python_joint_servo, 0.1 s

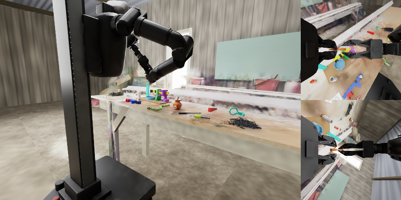R joints -48 -58 91 -123 -18 0 -40, 454 -19 236, 80 59 3, 49 -69 54, 28. L joints 40 159 29 -114 36 -1 -12, 479 9 246, 29 -47 -83, -49 68 -55, 5. Camera -577 -840 258, 76 62 -18, 63 -77 0
right.servo_j([-0.840, -1.011, 1.585, -2.146, -0.319, 0.003, -0.705])
right.gripper.move(0.028)
left.servo_j([0.697, 2.767, 0.509, -1.985, 0.634, -0.019, -0.205])
left.gripper.move(0.005)

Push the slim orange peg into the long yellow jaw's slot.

right.servo_j([-0.807, -0.969, 1.598, -1.932, -0.199, -0.261, -0.698])
left.gripper.move(0.000)
